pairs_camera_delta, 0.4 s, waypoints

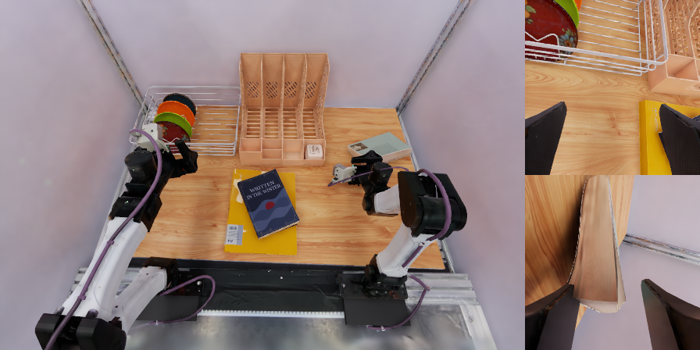R 394 -55 944, 1 -61 79, -6 -79 -61, 58. L -246 -58 757, 9 -66 74, 97 -12 -21, 84. Camera 855, -1 -51 -86

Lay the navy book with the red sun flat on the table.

R: position x=-10 y=+37 z=+2 rotation rx=-5.8 ry=-2.8 rz=+1.1 grip=-1 | L: position x=+0 y=+0 z=+0
